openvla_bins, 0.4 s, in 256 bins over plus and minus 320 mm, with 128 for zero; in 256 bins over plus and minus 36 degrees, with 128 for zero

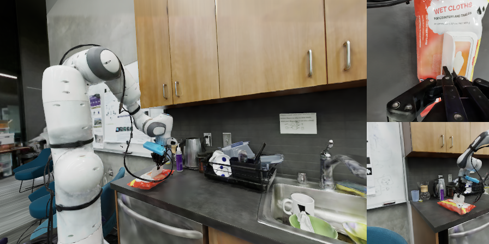R -158 285 912, -18 96 21, -86 -26 45, 4. Camera 524, -6 -100 -2

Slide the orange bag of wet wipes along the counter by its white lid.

115 129 142 129 129 128 0
